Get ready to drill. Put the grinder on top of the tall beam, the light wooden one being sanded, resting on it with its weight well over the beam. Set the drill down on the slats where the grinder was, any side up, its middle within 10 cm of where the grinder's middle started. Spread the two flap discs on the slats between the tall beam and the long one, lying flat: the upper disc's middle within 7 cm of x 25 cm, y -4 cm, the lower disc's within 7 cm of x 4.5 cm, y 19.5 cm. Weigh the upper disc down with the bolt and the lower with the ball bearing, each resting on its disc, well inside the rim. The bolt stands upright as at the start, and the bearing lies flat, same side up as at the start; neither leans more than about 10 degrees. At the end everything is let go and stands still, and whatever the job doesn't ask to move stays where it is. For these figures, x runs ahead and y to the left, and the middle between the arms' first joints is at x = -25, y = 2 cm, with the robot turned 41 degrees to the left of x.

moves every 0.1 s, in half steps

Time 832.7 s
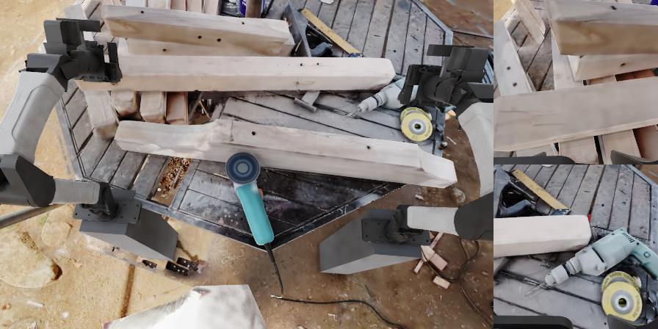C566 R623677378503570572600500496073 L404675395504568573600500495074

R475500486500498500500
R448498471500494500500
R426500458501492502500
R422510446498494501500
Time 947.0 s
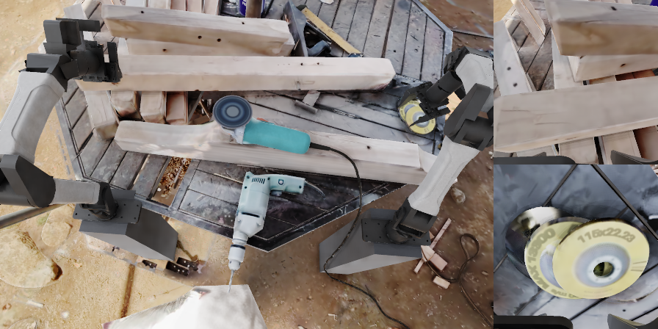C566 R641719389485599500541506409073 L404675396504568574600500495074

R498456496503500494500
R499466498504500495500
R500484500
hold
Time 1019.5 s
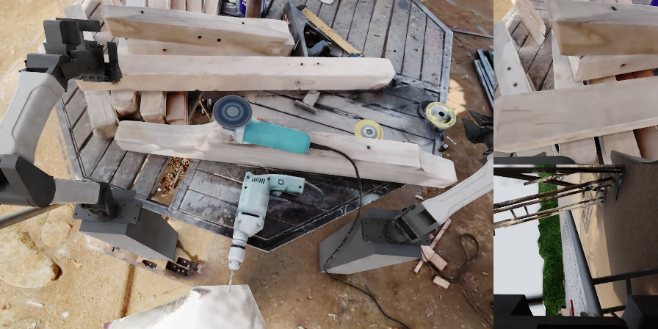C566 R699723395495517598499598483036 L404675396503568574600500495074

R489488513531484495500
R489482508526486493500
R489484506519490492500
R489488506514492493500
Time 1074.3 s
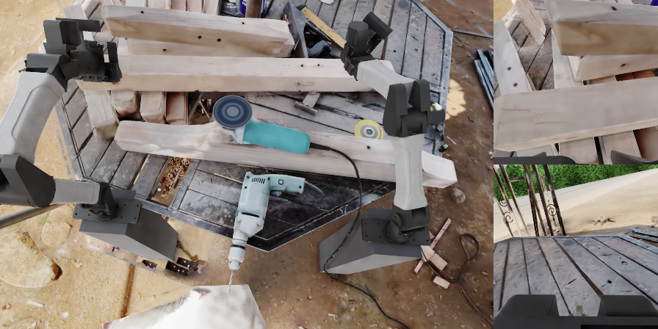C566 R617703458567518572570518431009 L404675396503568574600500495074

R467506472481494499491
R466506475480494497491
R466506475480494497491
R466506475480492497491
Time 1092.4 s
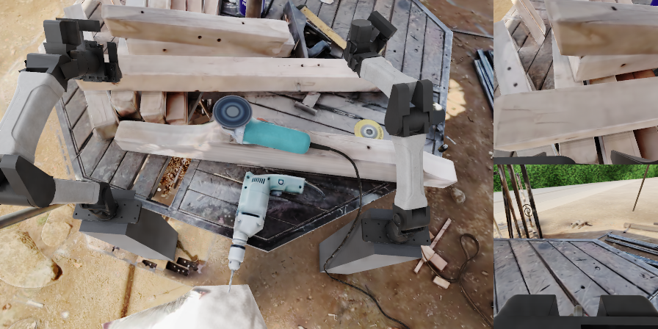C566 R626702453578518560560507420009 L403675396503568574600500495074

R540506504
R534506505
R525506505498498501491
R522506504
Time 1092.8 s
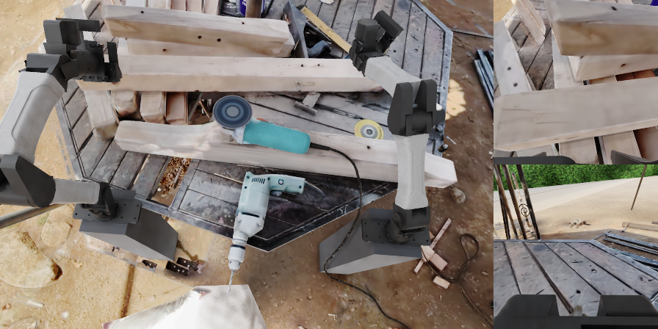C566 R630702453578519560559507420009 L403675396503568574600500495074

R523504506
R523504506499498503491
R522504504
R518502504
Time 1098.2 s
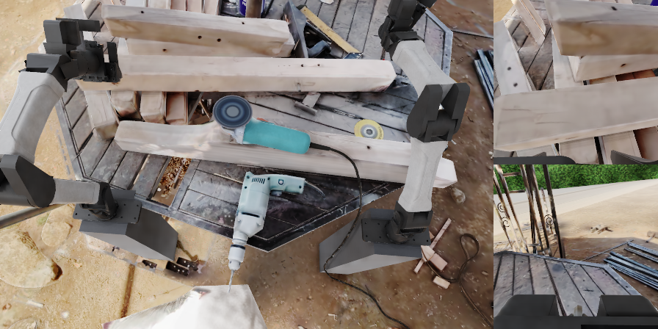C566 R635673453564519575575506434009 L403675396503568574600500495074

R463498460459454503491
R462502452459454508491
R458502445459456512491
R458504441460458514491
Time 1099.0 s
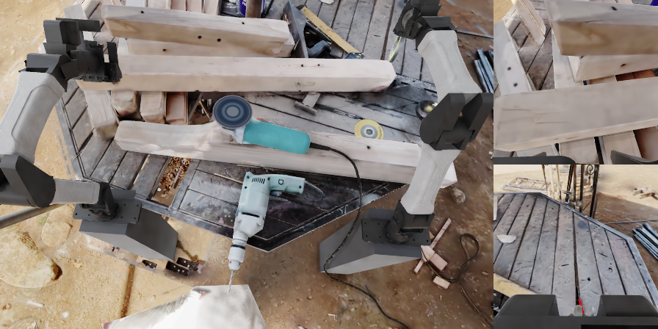C566 R628673441532552580594497465009 L403675396503568574600500495074

R467494454478474509491
R469496458480476508491
R472494463481478508491
R475490466483480507491
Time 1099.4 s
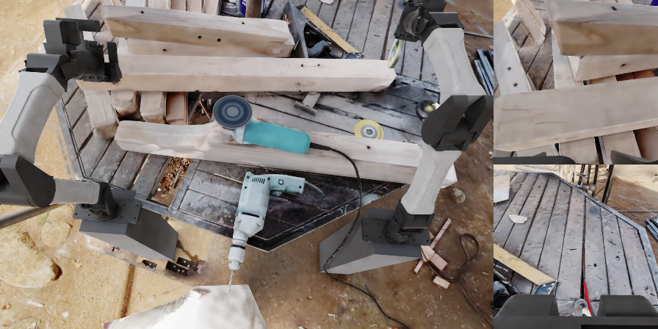C566 R626674436522560577597497475009 L403675396503568574600500495074

R477488469485482506491
R478492471487484505491
R480500470485486506491
R480508470485486506491
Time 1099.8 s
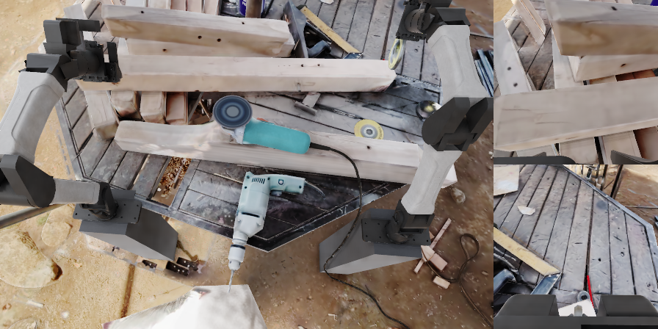C566 R624672433516564575598498481009 L403675396503568574600500495074

R483504477487488505491
R487502484493492504491
R488498490495494503491
R490504494496496502491
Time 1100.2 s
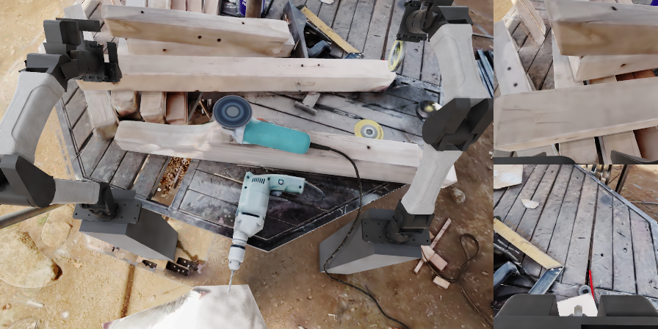C566 R623672431513567573599498483009 L403675396503568574600500495074

R490502494
R491502496
R491502496
R492500497
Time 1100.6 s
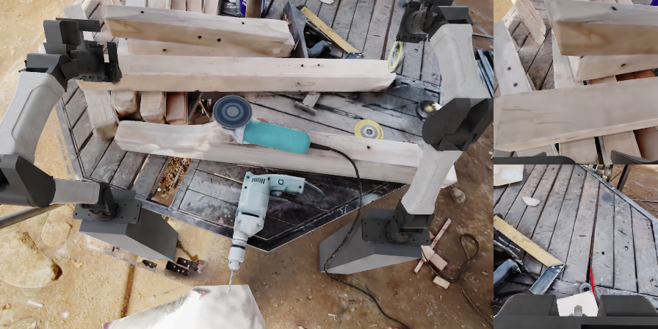C566 R623673430513568572599499484009 L403675396503568574600500495074

R493500499
R494498501
R496498500
R496498502
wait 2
R484498486502494508491
R468496469504488516491
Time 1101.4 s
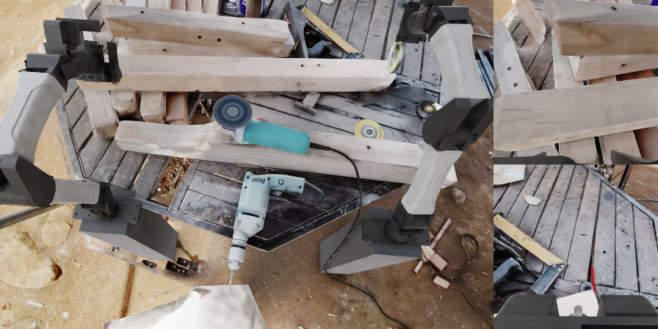C566 R622673429510569572599500486009 L403675396503568574600500495074

R449496450505480527491
R435486446510478533491
R438478463515480533491
R431480471516480535491
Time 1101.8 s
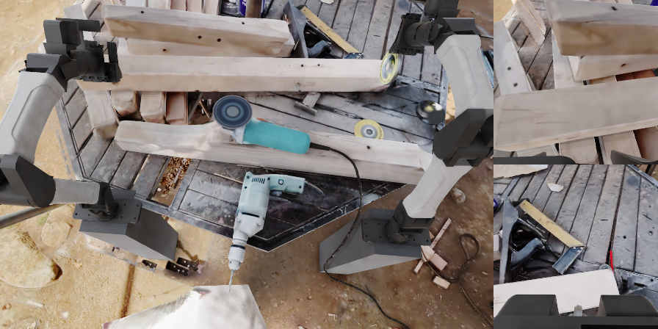C566 R614673418494570571599512496009 L403675396503568574600500495074

R424488472514480536491
R422500468510480536491
R414504466507480535491
R406504468505480536491
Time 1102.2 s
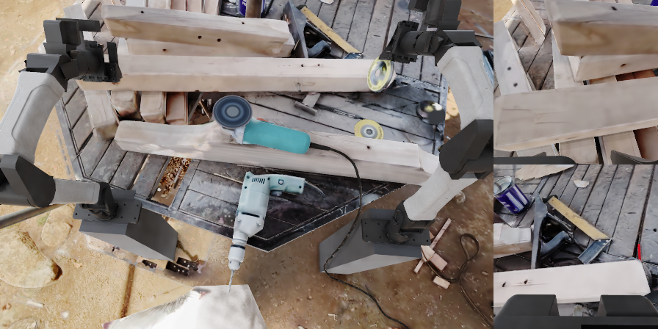C566 R606673412479567571597525505009 L403675396503568574600500495074

R404504467505480536491
R425500478506486529491
R427504482503488528491
R423506482501488527491
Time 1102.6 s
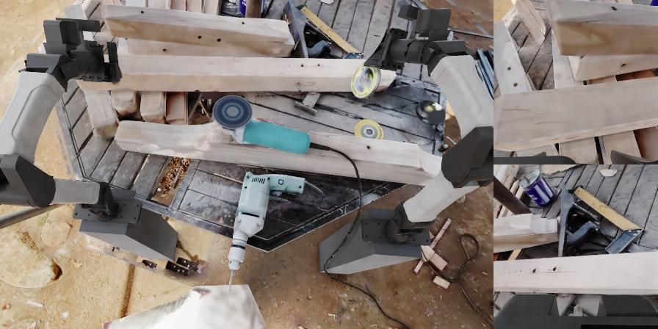C566 R594674407464564568592537514009 L403675396503568574600500495074

R411512477497486529491
R425512478497490524491
R425512478497490524491
R423512477497490524491
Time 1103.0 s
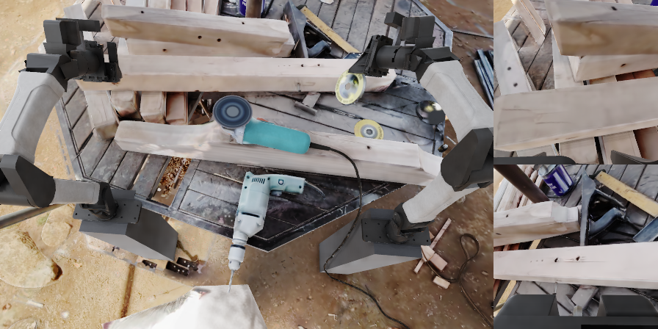C566 R582677402453562563586547519009 L403675396503568574600500495074

R415514475495488525491
R425512478496490522491
R425514478496490522491
R424516479494492523491
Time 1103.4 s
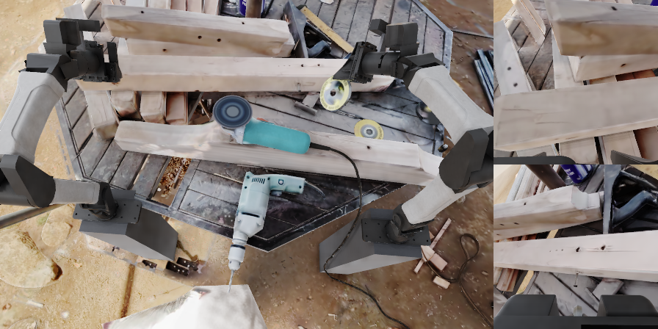C566 R571679398443560557581554523009 L403675396503568574600500495074

R415518475493490526491
R428514479494492523491
R428526483494492523491
R430536487493492522491
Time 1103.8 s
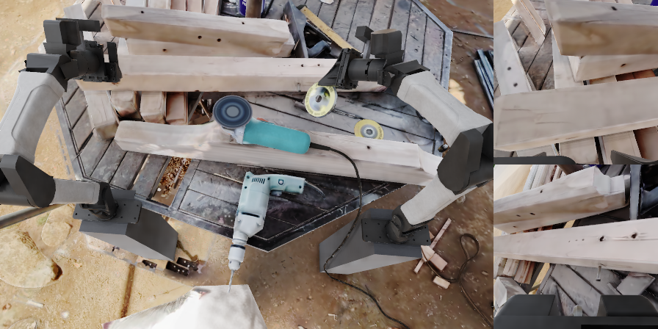C566 R558681393434555551573563526009 L403675396503568574600500495074

R425548485491492523491
R422566489491492521491
R423586495488494520491
R440590502489498517491
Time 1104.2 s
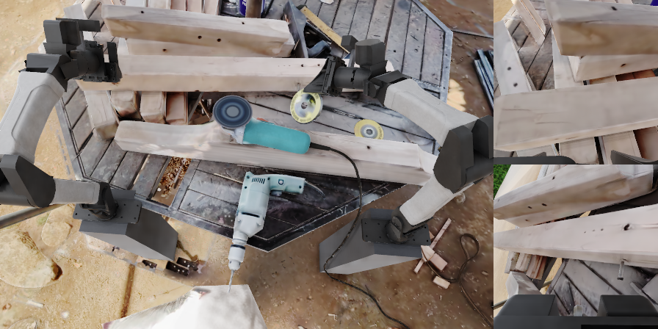C566 R549685391428551547567568529009 L403675396503568574600500495074

R449596506490500515491
R451594510492502515491
R458576511496502513491
R461576507495502512491
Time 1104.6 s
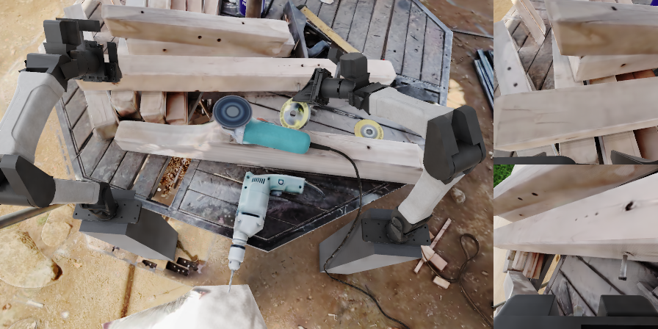C566 R542698391425549544563573527009 L403675396503568574600500495074

R467572506495502512491
R470570507497502511491
R477566503493502508491
R483562498494502505491
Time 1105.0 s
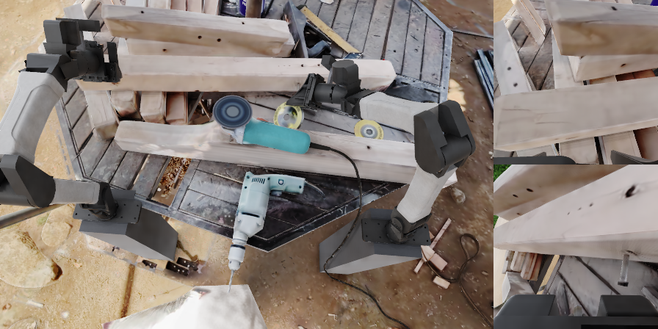C566 R538704392423547544561575527009 L403675396503568574600500495074

R487556496494502505491
R491556496495502503491
R493556495493502504491
R494558492492502502491
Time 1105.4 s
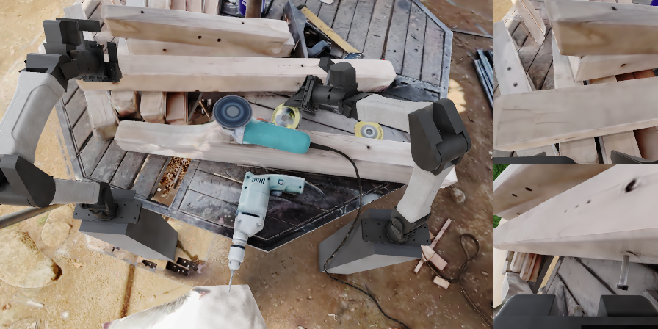C566 R537706393423545545560575528009 L403675396503568574600500495074

R495558491492502502491
R494560489492502502491
R494560489491502500491
R495556491491502500491
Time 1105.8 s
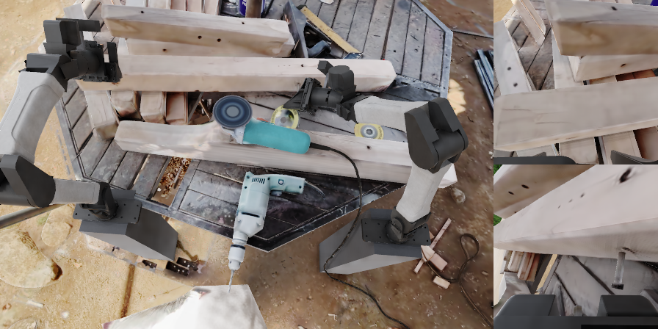C566 R536709392422545544560575528009 L403675396503568574600500495074

R497548490491504500491
R498544492494504501491
R498542492494504501491
R501542493493504499491
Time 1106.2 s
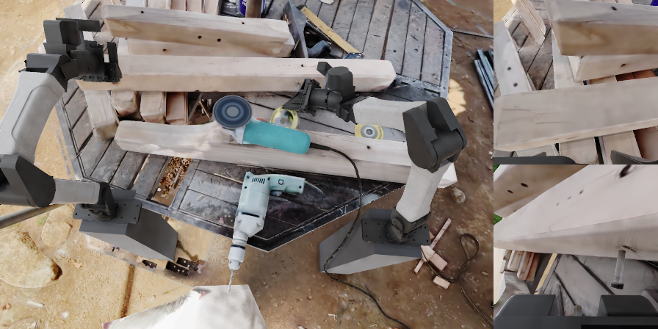C566 R536710392422545544559576528009 L403675396503568574600500495074

R501542493491504500491
R501538493493504499491
R503526496495504498491
R500510500
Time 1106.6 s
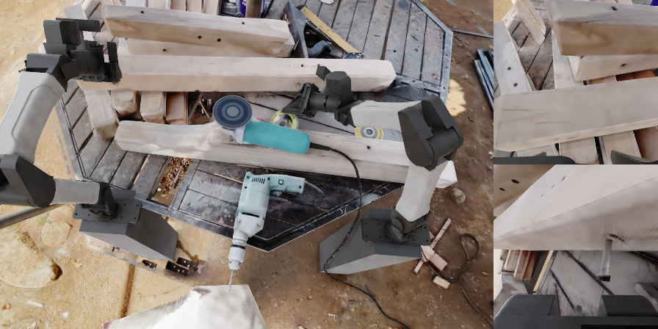C566 R536714391422545544559577525009 L403675396503568574600500495074

R502510499
R502508499
R504508498
R504508498
R504508498
R503508496
R503508496
R503508496
R503508496
R503508496497498499540
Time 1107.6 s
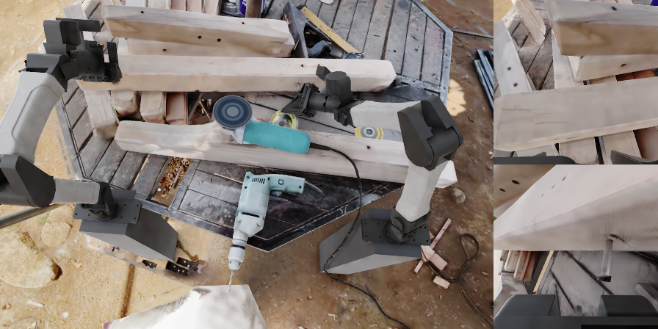C566 R535714391423545545559577525011 L403675396503568574600500495074

R503508496497498499540
R501506497497498499540
R500494500500498500536
R499486503503498501518
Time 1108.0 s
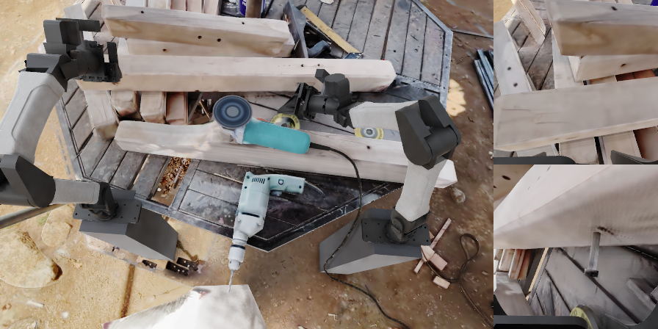C566 R536717391424547544560576523062 L403675396503568574600500495074

R497484504503500501509
R497484504
R497484504
R497482504
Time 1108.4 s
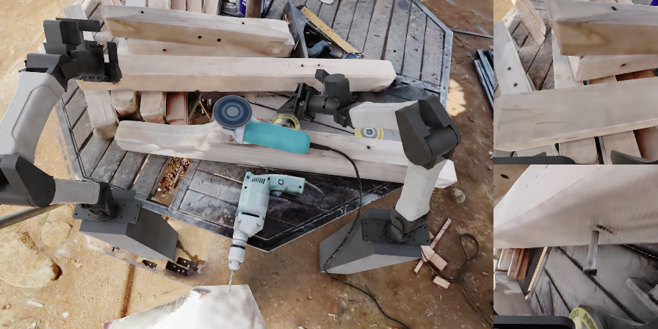C566 R536717391424548543561576523071 L403675396503568574600500495074

R497482504
R496482505
R497482506
R497482506
R497482506
R497482506
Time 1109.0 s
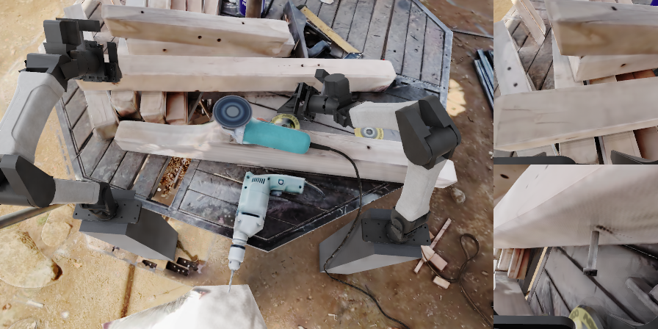C566 R536717391424548543561576523071 L403675396503568574600500495074

R497484504
R499488503
R498494501
hold
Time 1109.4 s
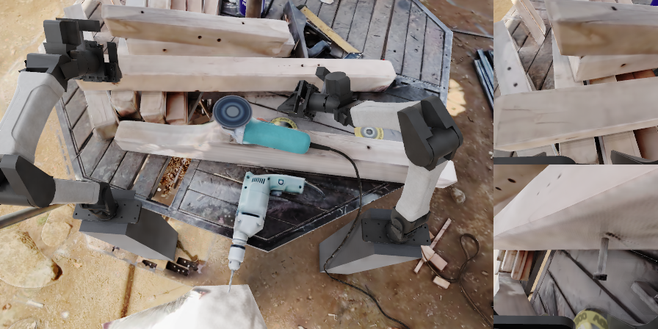C566 R536714391423546544560576524071 L403675396503568574600500495074

R500504500
R502506499
R502506499
R502506499
R502506499
R502504499
R502506499
R502504499
R514480497498500501472
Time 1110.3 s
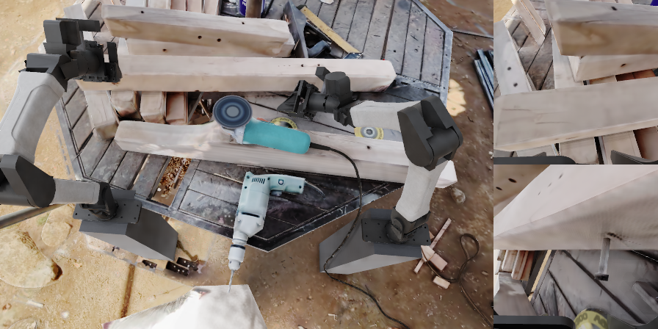C566 R536714391423546544560576524065 L403675396503568574600500495074

R529456496500500500472
R553422493503498494484
R573396493507496487506
R592388495512494476500
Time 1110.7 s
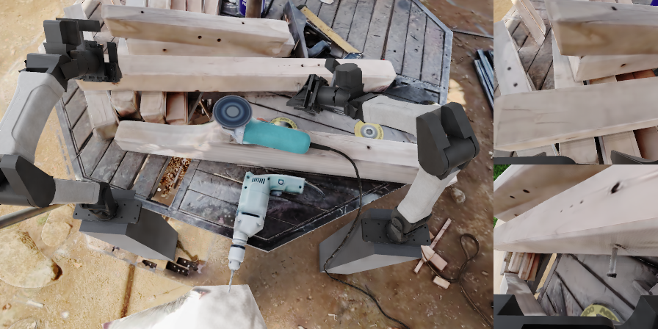C566 R542702391425547547562573527045 L403675396503568574600500495074

R598392494514492466500
R599428482507492462500
R598468471499494460500
R600498468492498459500
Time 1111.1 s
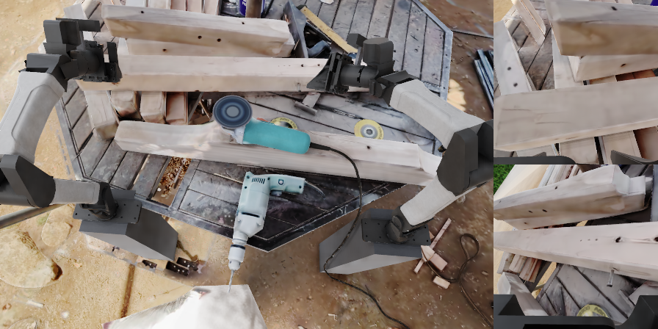C566 R555683392431551551571561536044 L403675396503568574600500495074

R577518471489500465500
R580522472489504470500
R587520472490508472500
R603516473490512469500
